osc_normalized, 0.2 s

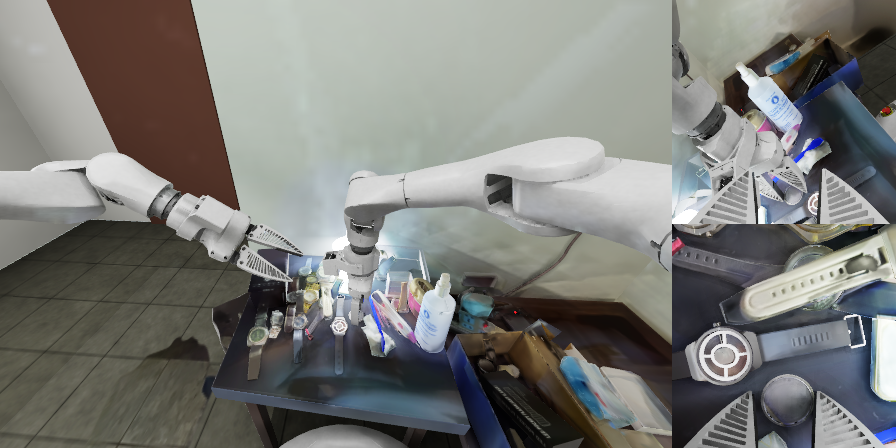R 505 -35 17, -1 0 -100, 97 -24 0, 46. L 438 122 262, 0 -82 -57, -82 33 -47, 50. Base. Camera 42 26 618, 84 0 -54, 0 -100 0

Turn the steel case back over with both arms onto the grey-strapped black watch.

[0.000, -0.005, 0.008, 0.000, 0.000, 0.000, 0.23, 0.000, 0.000, 0.000, 0.000, 0.000, 0.000, 0.14, 0.000, 0.000, 0.000]
